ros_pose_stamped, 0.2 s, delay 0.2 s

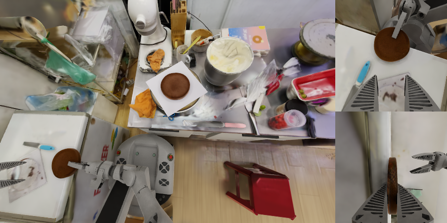R 96 279 40, 8 100 0, 0 0 100, 23. L 56 444 149, 8 -22 -97, -94 -34 0, 72. Camera 221 -314 731, 28 11 -95, 7 -99 -9
right_pose: {position: {x: 0.0963, y: 0.2795, z: 0.0399}, orientation: {x: 0.027, y: 0.708, z: 0.705, w: 0.030}}
right_gripper: {position: 0.0228}
left_pose: {position: {x: 0.0561, y: 0.4437, z: 0.1490}, orientation: {x: 0.813, y: -0.570, z: 0.095, w: 0.066}}
left_gripper: {position: 0.0721}

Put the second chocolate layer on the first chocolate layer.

right_pose: {position: {x: 0.0930, y: 0.2789, z: 0.0536}, orientation: {x: 0.028, y: 0.707, z: 0.706, w: 0.029}}
right_gripper: {position: 0.0247}
left_pose: {position: {x: 0.0558, y: 0.4440, z: 0.1488}, orientation: {x: 0.813, y: -0.570, z: 0.095, w: 0.066}}
left_gripper: {position: 0.0716}
